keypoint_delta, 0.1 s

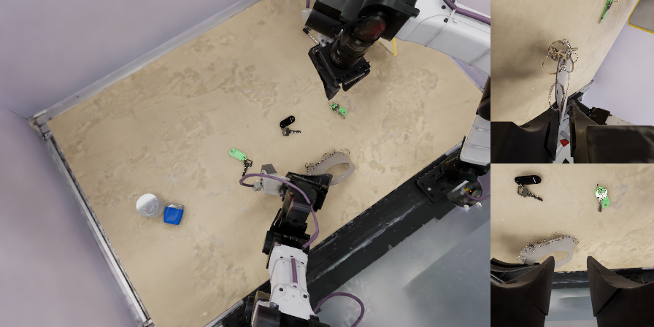R 207 627 332, -5 99 11, 87 -1 49, 39. L 199 744 148, 40 57 72, 9 -81 58, 11. Camera 809, 0 97 24, 100 0 0

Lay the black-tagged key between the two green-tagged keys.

R500500500496500498504500502 L500507500499505498493512491
